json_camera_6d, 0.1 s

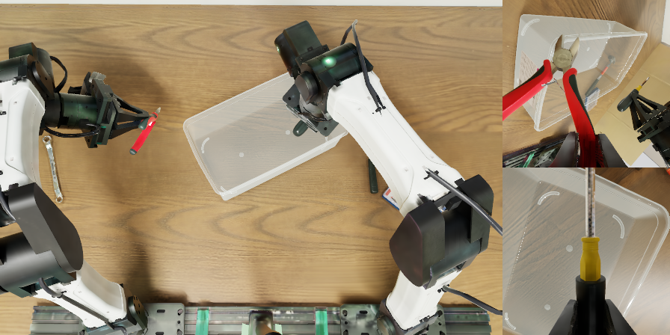R 117 -101 800, 8 8 99, 76 64 -11, 16. L -198 -89 759, 77 1 64, 43 -75 -50, 12. Camera 903, 0 -31 -95
{"right": {"position": [0.117, -0.101, 0.800], "rotation": [0.648, -0.762, 0.009, 0.758, 0.643, -0.110], "gripper": 0.016}, "left": {"position": [-0.198, -0.089, 0.759], "rotation": [-0.479, -0.659, 0.580, 0.427, -0.752, -0.502], "gripper": 0.012}}

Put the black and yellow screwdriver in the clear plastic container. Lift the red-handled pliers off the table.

{"right": {"position": [0.083, -0.111, 0.803], "rotation": [0.732, -0.680, -0.043, 0.673, 0.731, -0.110], "gripper": 0.000}, "left": {"position": [-0.177, -0.098, 0.736], "rotation": [-0.483, -0.551, 0.680, 0.276, -0.833, -0.479], "gripper": 0.000}}
